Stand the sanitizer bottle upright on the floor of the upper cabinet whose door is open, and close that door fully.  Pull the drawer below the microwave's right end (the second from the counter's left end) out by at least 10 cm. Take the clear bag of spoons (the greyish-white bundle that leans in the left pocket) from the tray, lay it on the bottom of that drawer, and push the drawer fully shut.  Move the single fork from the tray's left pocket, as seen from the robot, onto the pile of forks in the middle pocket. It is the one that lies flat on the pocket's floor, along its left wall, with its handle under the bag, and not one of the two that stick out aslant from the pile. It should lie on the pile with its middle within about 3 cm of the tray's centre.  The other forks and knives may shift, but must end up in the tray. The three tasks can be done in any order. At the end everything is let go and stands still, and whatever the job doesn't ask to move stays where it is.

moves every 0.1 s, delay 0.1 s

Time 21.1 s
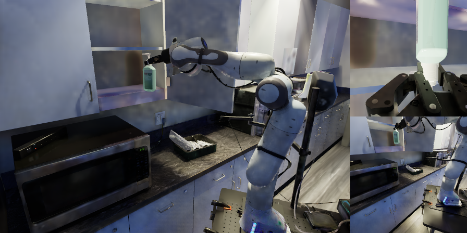C519 R462526552416529545453501412027e599542451

R457501591497525500490
R457502588498523501490
R457501578498519501490
R459499571498517501490
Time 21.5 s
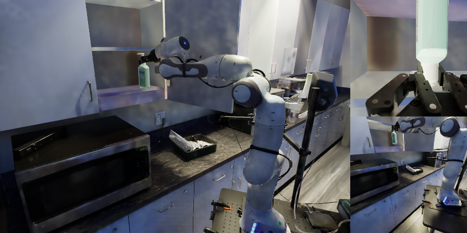C519 R450527576431531566431501427027e580547467

R463499561499514500490
R467501553499512500490
R477505539500509500490
R487509529500507500490
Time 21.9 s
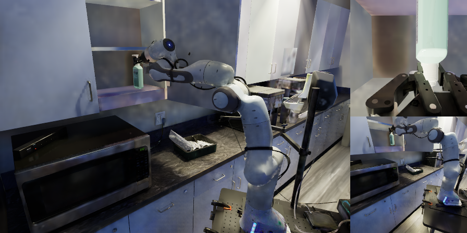C519 R440530590438531572424499435027e565556479

R497511520500506499490
R504511515500505499490
R508505511500504499490
R509502510500503499490
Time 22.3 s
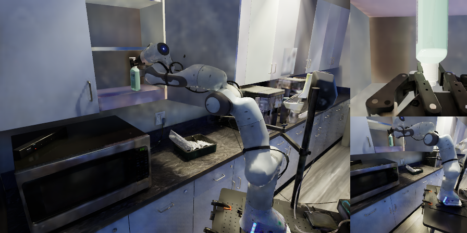C519 R435534595440530574422499438027e559562483

R509502510500503498490
R509502510500503498490
R509502509500503498490
R509502509500503498490
R508502508499503499490
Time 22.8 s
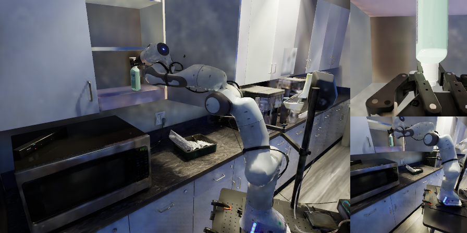C519 R436534595441530575421500438027e559562483

R506502505
R503502503
R502502501
R501502500
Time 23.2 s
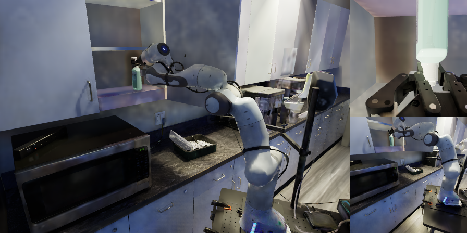C519 R437534597442530576420499440027e559562483

hold
hold
hold
hold
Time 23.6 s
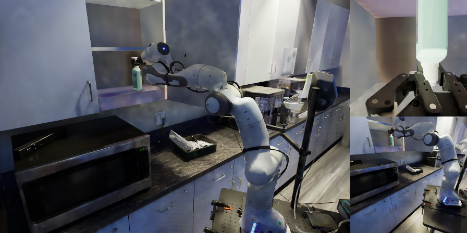C519 R437534597443531576420500440027e559562483

hold
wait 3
R499501500500500500534
R500501500500500500534
R510501487500500500540
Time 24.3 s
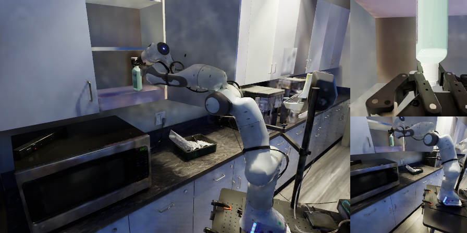C519 R437534597443531576420500440031e559561483

R521501474500500499537
R535502459500500499540
R548502447499500499534
R563505440497501499525
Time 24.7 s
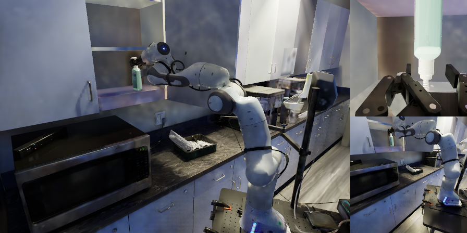C519 R440532592444530578419501442066e563557478

R573509436496502499517
R583513434495503499508
R589517433494505498500
R592520432493506497500
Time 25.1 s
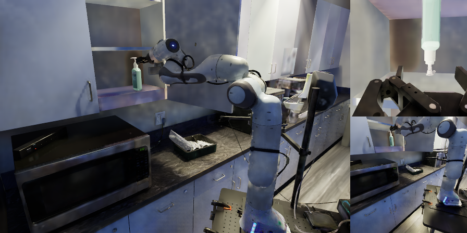C519 R457528579449530580416500446087e581546465

R592520431493507497500
R590519429494507496500
R588518429495507496500
R588517431496507496500
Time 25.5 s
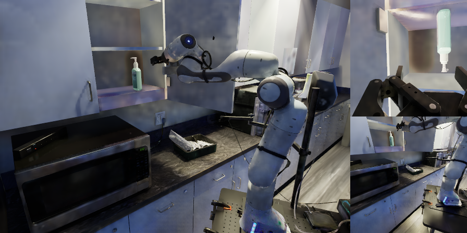C519 R481529563457536583411498455087e604543450

R587516434497508497500
R587515437497508497500
R585515438497509497500
R584515438497508497500
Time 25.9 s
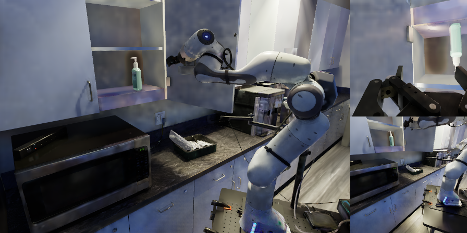C519 R506529547466540585407497464087e623547436

R582514438497508497500e557542451
R581514439497508496500e553545454
R580513440497507495500
R580513446497506495500
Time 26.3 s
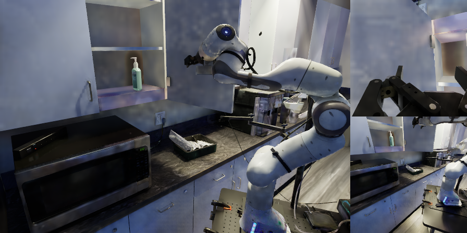C519 R531529531477544587403496477087e638557423

R581512453498505495500
R579512476499503496500
R576512495499501496500
R563513512500499496500
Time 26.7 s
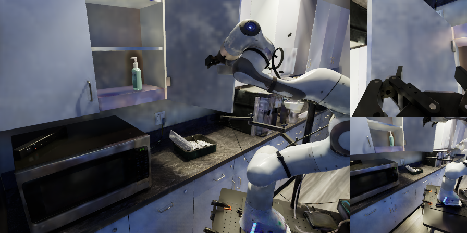C519 R553529520485546587401497485087e649568416

R551512523500498496500
R534509521501498496500
R520506516502497496500
R506503507503497496500
